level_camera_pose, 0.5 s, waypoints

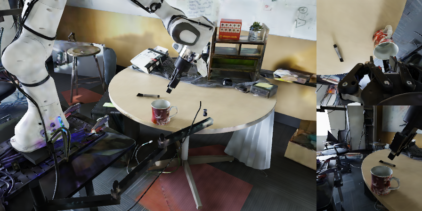R 52 494 1040, -44 90 7, -13 2 -99, 48. Camera 656, 0 49 87, 100 0 0
R513624510456590507487502401048

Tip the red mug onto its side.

R523629503442581508487500401049
